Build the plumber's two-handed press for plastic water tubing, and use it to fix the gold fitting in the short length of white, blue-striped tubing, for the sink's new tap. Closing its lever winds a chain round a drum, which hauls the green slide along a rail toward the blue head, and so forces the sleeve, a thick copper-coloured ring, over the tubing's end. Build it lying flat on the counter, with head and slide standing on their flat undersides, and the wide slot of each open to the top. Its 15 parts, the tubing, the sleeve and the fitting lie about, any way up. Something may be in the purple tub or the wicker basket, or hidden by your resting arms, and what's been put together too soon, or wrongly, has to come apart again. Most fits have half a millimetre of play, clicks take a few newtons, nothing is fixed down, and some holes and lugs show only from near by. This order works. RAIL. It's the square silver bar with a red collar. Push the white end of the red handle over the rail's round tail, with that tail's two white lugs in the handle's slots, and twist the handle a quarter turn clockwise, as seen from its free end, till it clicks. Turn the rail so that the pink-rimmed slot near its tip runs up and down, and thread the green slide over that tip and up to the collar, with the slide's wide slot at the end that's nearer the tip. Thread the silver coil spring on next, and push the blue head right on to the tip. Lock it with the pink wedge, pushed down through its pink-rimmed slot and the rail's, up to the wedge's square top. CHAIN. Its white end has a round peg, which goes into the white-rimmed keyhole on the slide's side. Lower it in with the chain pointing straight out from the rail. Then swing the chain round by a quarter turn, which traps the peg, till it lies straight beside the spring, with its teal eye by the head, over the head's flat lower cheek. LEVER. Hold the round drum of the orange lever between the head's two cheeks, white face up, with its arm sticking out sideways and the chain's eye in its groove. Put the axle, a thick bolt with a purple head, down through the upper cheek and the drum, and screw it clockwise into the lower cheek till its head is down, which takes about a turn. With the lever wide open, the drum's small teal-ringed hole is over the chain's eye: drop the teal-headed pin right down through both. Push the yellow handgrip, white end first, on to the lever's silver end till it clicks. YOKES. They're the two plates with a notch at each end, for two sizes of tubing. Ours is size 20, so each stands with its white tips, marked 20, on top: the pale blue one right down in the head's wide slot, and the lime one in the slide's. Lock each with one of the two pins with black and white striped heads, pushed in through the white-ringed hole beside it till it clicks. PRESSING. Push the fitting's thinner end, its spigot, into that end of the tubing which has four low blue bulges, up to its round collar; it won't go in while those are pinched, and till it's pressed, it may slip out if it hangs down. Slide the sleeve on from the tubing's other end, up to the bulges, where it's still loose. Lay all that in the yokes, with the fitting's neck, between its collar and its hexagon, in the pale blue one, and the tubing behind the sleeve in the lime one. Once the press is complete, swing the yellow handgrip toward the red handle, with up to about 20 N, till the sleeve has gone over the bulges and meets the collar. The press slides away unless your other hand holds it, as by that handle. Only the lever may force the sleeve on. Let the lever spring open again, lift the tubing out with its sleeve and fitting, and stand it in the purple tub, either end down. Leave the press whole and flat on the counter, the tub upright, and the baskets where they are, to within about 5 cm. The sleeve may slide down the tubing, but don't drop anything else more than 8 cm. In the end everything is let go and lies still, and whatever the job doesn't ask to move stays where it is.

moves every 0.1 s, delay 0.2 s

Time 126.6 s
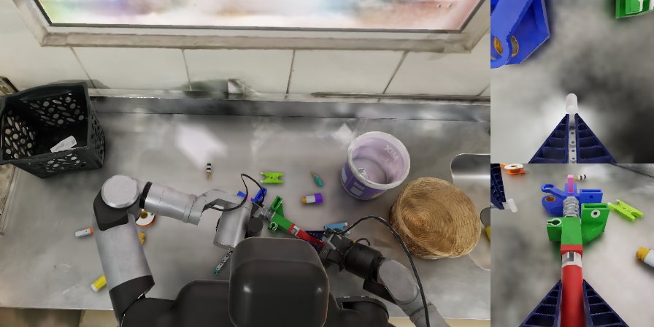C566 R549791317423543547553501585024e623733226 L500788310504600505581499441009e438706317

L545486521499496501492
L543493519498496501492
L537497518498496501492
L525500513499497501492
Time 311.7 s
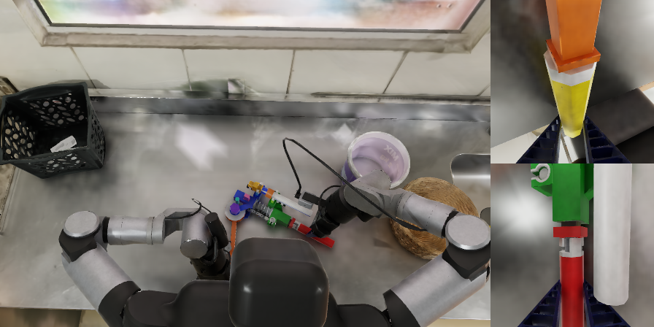C566 R554792319457589485543535583026e618693290 L499793269534582455593463503026e411728299

L540499509501484499490e518518505
R500500498 L538499512501484499490e519518504
R500500498500501500490 L536499514501485499490
R499500496 L536499517501485499490
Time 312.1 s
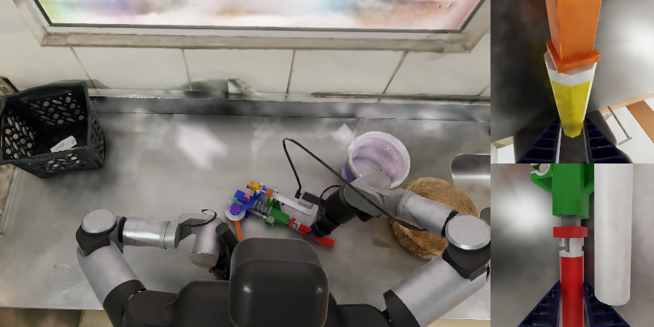C566 R554792319457589485543535583026e618693290 L514794271543583464590464524026e419734302

R498500495499502501490 L536499521502484499490
R497500494 L534500524502484499490
R496500492499502501490 L532500525502485499490
R496501491499502500490 L530500527502485499490
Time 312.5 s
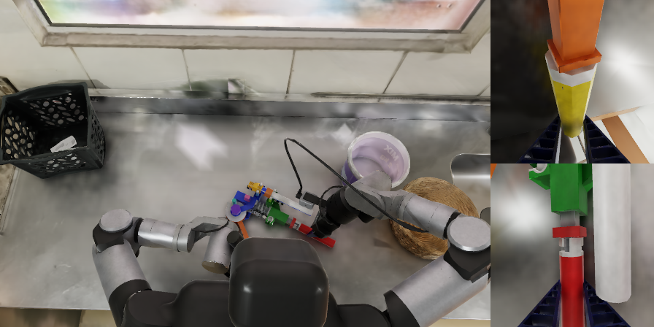C566 R554792319457589487545534583026e619693289 L528794275550583473583464543026e427740304

R496500491 L528499527502485499490
R496500491499501501490e503504497 L526499528502486499490
R495500491499502501490e504505496 L524499528502486500490
R495500491 L522500529502486500490
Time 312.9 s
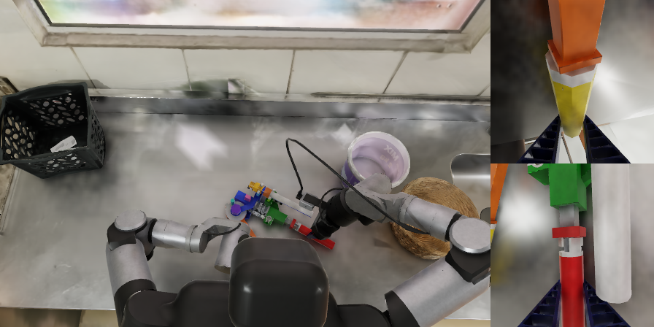C566 R554792318457589489547533581026e619692288 L540793283555582484572463559026e435743304

R495500491498501501490 L520500529502487500490
R495500491 L518500530502487500490
R495500491498501501490 L518499531502487500490
R495500491 L515500529502488500490
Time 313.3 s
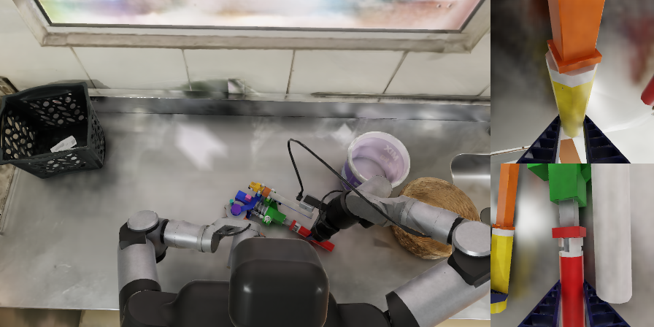C566 R554792317456589489549534580026e620693287 L547793290556582493562463569026e441746305

R495500491 L512500527502490500490
R495500491498501501490 L508500522502492500490
R494500490 L505499520502494500490
R494500489 L503499517503496500490
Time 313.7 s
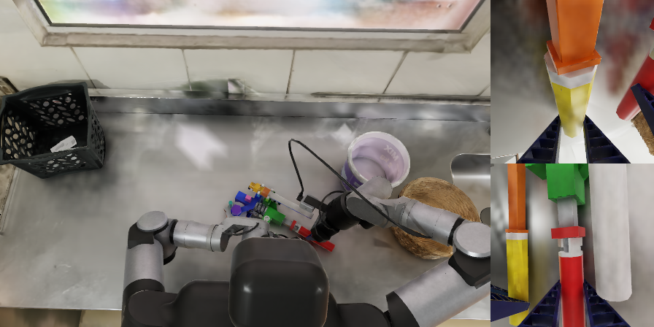C566 R554792317457590491551533580026e621693286 L553794297556583500552464578026e447747305

R494500489 L501499515503497500490
R494500489497499501490 L500498514503497500490
R494500488497499501490 L500498514503497500490
R494500488497499501490 L500499514503498500490
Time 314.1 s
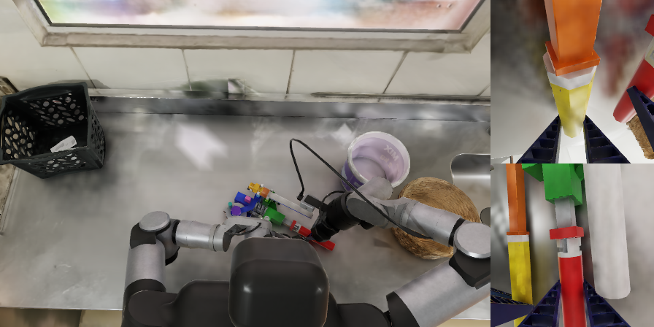C566 R554792318457590492551532579026e621693286 L554794298556583501551465579026e448747305

R494500488497499501490 L500499514503498500490
R494500488497499501490 L500499514503498500490
R494500488497499501490 L500499514503498500490
R494500488497499501490 L500499514503498500490
R494500488497499502490 L500498513503498500490
R495500488497499502490 L500498513503498500490
R495500488497500501490 L500499513503498499490
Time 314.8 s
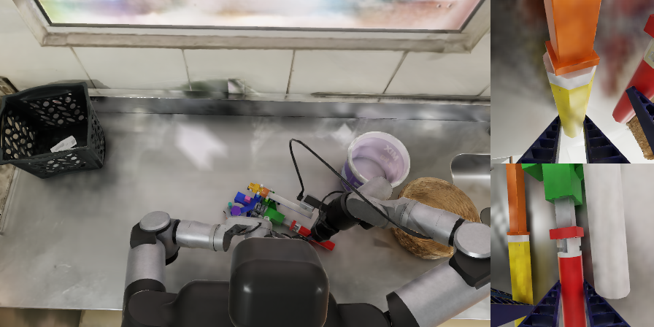C566 R554792318457590492551532580026e621693286 L554794298556583501551465579026e448747305

R495500488497500501490 L500499513503498499490
R495500488497499501490 L500499513502498500490
R495500488496499501490 L500498513502498500490
R495500488496499501490 L500498513503498500490
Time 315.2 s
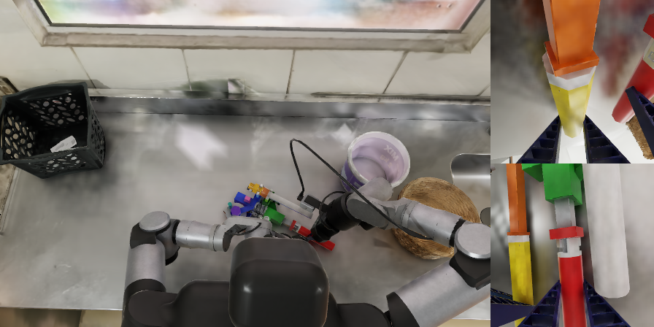C566 R554792318456590492552532580026e621693286 L554794298556583501551464579026e448747305

R495500488496499501490 L500499513503498500490
R495500488497499501490 L500499513503498500490
R495500488497499501490 L500499513503498500490
R495501491497498501490 L495499506503501500490
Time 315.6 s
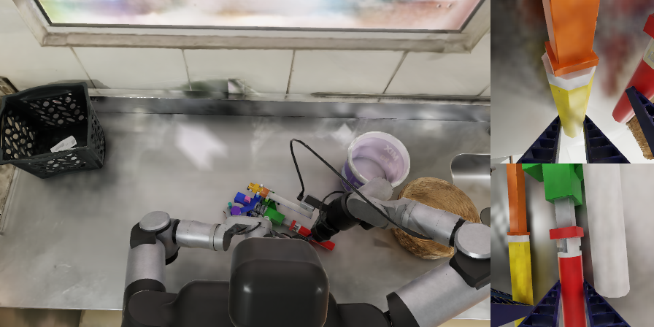C566 R554792318456590492551532580026e621693286 L554794298556583501551465579026e447747305

R496501493497497501490 L489499499503505500490
R498500498497495501490 L480499486502512500490
R501500503497493500490 L474500477502516500490
R502501506498495500490 L477502479502513500490
R502501508500497500490 L483502484501510500490
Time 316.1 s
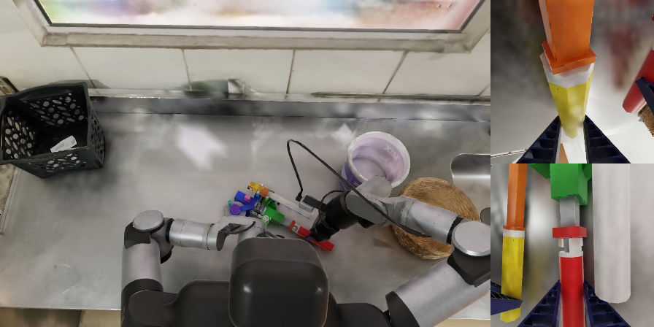C566 R553792317456589487546535581026e620693287 L549793293557582495560463571026e443746305

R502500505 L491501493500505500490
R501500503 L497501499
R501500502
R501500502
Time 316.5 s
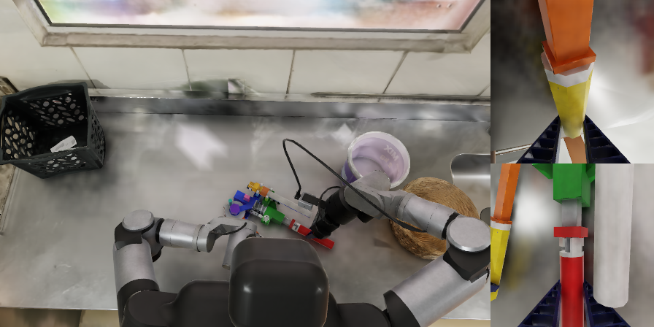C566 R553792318456588484543536583026e619695289 L543793287556582489568462563026e438744305

R501500502
R501500502
R501500502
hold
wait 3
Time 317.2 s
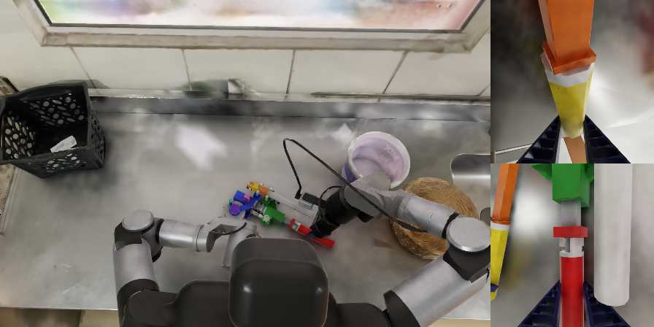C566 R553792319456589485543536583026e619695289 L543793287556582489568462563026e436744305

L494500496500503501514
L488500491500506501511
L474500482501513500509
L465498471500520499500
L452499467499525500500
L444499466499528500500
